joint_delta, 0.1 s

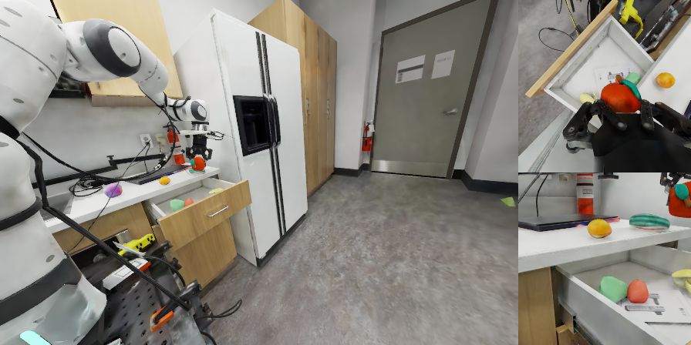R joints 31 36 6 -82 5 100 -9, 401 -490 275, -7 33 -94, 71 68 18, 65. Camera -439 -182 449, 71 -63 -30, -69 -71 -13

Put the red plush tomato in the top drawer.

R481455502386473609397461
